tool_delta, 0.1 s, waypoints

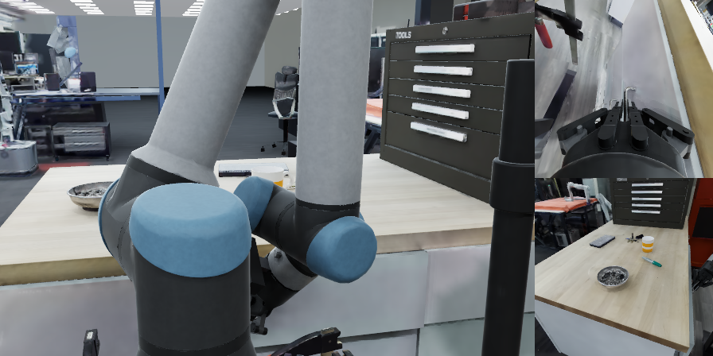R -66 433 824, -61 72 32, -18 -52 83, 10. Camera 321, 0 22 98, 100 0 0

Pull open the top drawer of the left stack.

R511467483505500502499
